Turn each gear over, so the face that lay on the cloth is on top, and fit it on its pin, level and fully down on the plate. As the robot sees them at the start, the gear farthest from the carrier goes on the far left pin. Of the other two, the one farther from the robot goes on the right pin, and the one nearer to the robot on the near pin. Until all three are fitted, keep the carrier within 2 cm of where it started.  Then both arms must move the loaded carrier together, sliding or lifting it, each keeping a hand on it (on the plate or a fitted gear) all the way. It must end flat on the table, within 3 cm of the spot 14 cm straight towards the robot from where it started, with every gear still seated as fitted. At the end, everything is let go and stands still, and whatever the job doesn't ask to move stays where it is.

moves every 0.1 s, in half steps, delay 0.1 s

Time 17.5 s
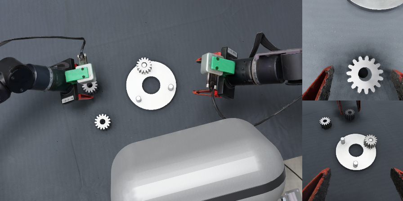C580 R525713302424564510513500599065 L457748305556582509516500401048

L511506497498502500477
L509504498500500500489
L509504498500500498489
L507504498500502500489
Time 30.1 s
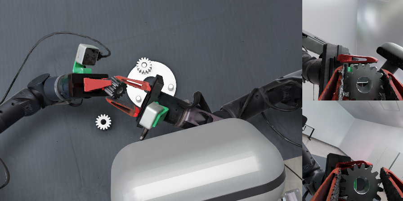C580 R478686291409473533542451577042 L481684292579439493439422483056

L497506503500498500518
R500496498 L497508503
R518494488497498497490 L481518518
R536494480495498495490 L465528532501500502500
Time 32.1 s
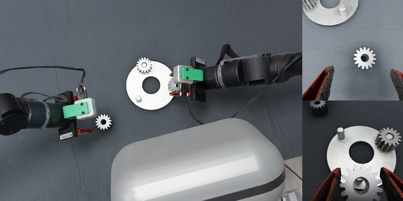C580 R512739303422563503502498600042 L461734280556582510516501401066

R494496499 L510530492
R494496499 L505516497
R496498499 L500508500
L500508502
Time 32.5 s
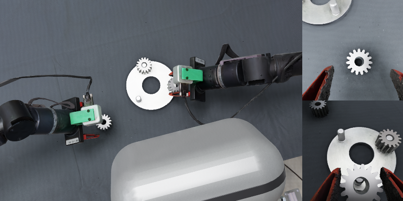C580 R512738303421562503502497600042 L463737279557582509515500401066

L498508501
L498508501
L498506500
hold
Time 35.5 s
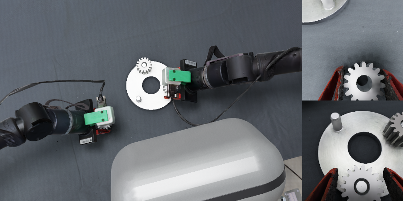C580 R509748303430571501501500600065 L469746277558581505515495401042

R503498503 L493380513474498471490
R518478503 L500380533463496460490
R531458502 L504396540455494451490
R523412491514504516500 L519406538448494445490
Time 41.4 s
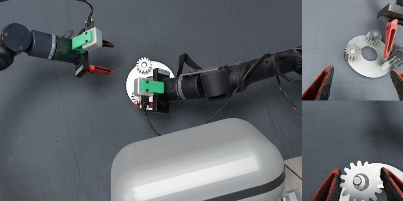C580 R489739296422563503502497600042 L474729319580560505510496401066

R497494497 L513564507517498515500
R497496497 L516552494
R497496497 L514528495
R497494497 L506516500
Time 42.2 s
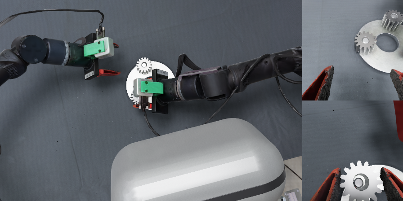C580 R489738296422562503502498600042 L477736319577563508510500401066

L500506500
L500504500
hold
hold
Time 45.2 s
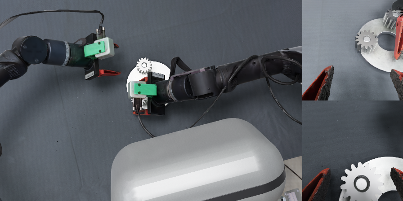C580 R488748296430572501501500600066 L477736319577563508510500401066

R516454500 L530500497
R563450520500498508500 L562500491
R609462542501496513500 L588500485
R633490561499500510500 L586508485
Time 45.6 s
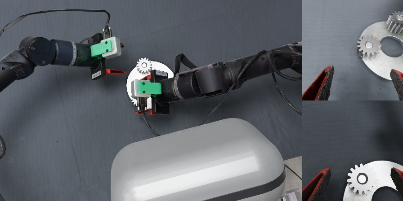C580 R499738298425566497496499600066 L486737319576564510512501401066

R621506558499500510500 L569518487
R571530539499502506500 L546532491
R529552524498506501500 L534542494
R500552502 L521540497
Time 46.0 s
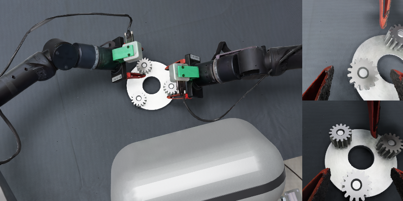C580 R510743305422562498496498600066 L494743319577563509511501401066

R489540495 L517530496
R491522496498500500464 L511516497499500498464
R496510499498500500464 L507506498499500498464
R500504500500500500477 L502502499498500500477
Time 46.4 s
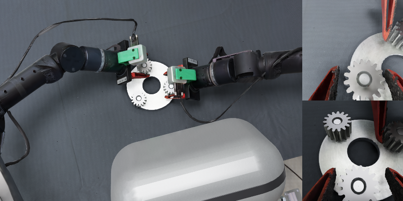C580 R509747304422562497496500600042 L496746318577563508511500401042

R503504503500500498489 L502500499500500500489
R503502503500500498489 L502500499500500500489
R501502502500502500489 L502500499500500500489
R501504502
R501502502
R501502502
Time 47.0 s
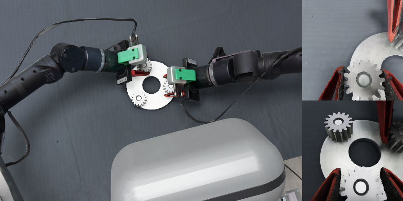C580 R509747304422562497496500600042 L496746319577563509511500401042

hold
hold
hold
R506502483 L505500481
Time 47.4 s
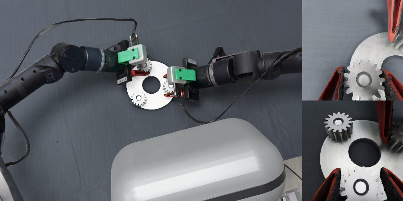C580 R509747304421562497496500600042 L496746319577563509511500401042

R511502466 L509500463
R518502438 L516502436
R522504421 L521502417494504499490
R523504417 L521502410494504499490
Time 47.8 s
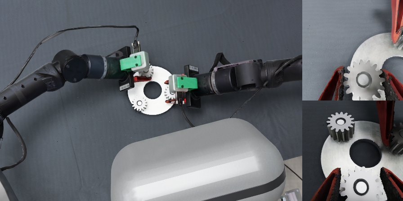C580 R511747294421561499496497600042 L499746309576564511512502401042

R525502420 L518502412
R527502420 L519502410
R527502420 L519502410
R526502422 L518502412
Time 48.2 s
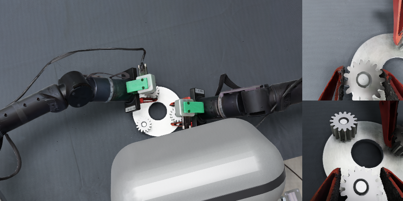C580 R514747281421561498496498600042 L502746297576564510512502401042

R526502424 L518502414
R521502441 L514502431
R517502457 L510502447
R511502480 L504502470
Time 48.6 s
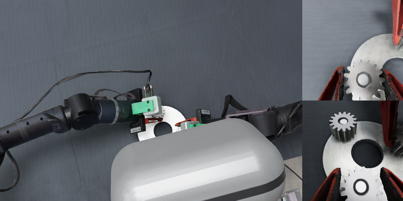C580 R517747270421561498496498600042 L505746285577563510512502401042

R509502490 L501502480
R506502500499500498531 L498502491498502500531
R505502503499500498531 L499502496498502500531
R503500503497500497522 L499502498498500500522
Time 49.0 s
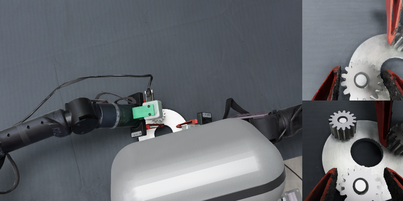C580 R517747269421562498496499600069 L505746284577563509511501401069

R501500502498500500505 L496500501498500500505
R500498500 L496500501
L495500503
R499496498 L495500505
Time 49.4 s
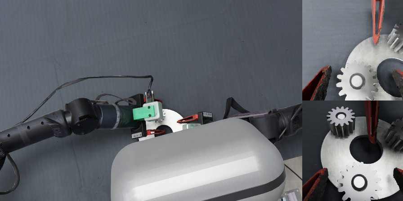C580 R518748270422562498496499600072 L505746283578563508510500401072

R498494500 L495500503
R499496498 L495500503
hold
R506482500 L494484500
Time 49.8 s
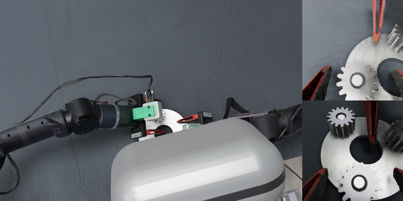C580 R518748270422562498496499600072 L505747283578563508510499401072

R511466499 L488468499
R534440503 L466438497
R554424506 L443418498
R566432509 L429424502
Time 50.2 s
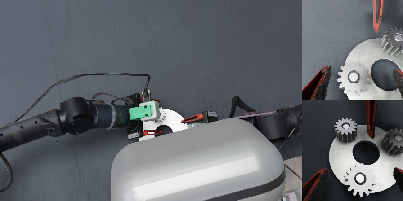C580 R523737269421561496495500600072 L501737282579562506510498400072

R564448508 L425440503505498503500
R548466506 L444462502
R531478506 L460474502
R514490502 L479486501
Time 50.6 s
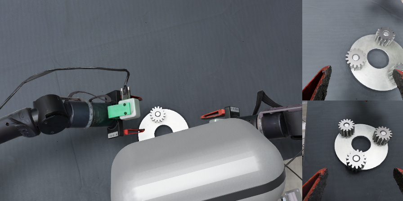C580 R532730270422562497496499600072 L491729282578562508511500401072

R504494499 L494492499
L499496498
L500496498
L500496498
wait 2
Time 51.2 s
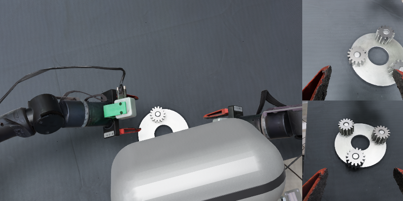C580 R533729270422562497496499600072 L490728282578563508511500401072

hold
hold
hold
hold
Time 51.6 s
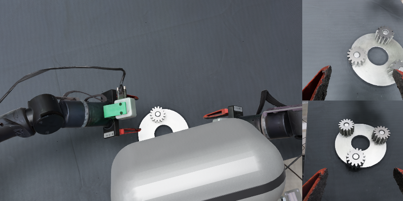C580 R533729270422562497496499600072 L490728282578563508510500401072

hold
hold
hold
hold
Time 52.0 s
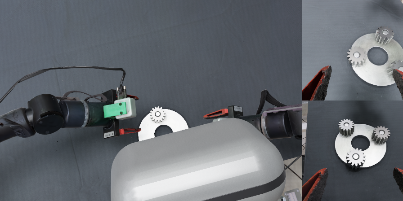C580 R533729270422562497496500600072 L490728282578563508510500401072

hold
hold
hold
hold
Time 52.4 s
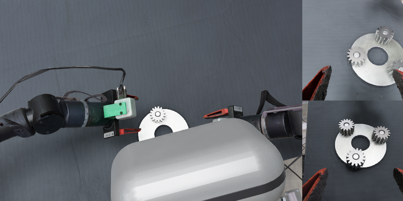C580 R533729270422562497496500600072 L490728282578563508510500401072

done
